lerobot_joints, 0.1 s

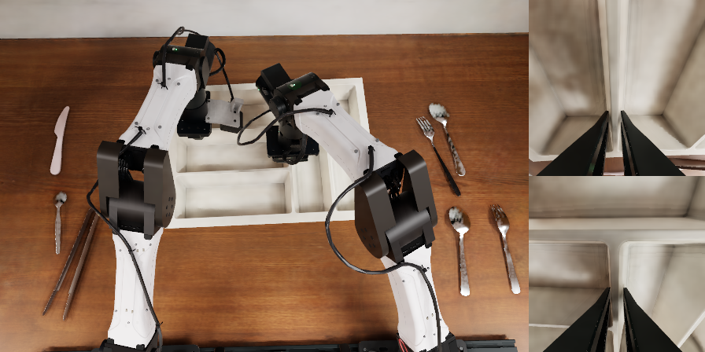R joints 28 134 113 -69 0 26, 405 -35 45, 0 0 -100, 2 -100 0, 18. L joints -12 141 127 -76 -3 78, 471 165 39, -2 4 -100, -100 -2 2, 17. Camera 30 35 886, 37 -2 -93, -2 -100 1
{"right_j1.pos": 28.3, "right_j2.pos": 133.8, "right_j3.pos": 113.4, "right_j4.pos": -69.0, "right_j5.pos": 0.5, "right_j6.pos": 26.4, "right_grip.pos": 19, "left_j1.pos": -11.9, "left_j2.pos": 140.7, "left_j3.pos": 127.2, "left_j4.pos": -75.6, "left_j5.pos": -2.9, "left_j6.pos": 78.0, "left_grip.pos": 18}

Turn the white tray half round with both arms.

{"right_j1.pos": 28.1, "right_j2.pos": 133.9, "right_j3.pos": 111.2, "right_j4.pos": -67.5, "right_j5.pos": 0.0, "right_j6.pos": 28.3, "right_grip.pos": 0, "left_j1.pos": -12.2, "left_j2.pos": 140.8, "left_j3.pos": 126.5, "left_j4.pos": -74.8, "left_j5.pos": -0.9, "left_j6.pos": 80.6, "left_grip.pos": 0}
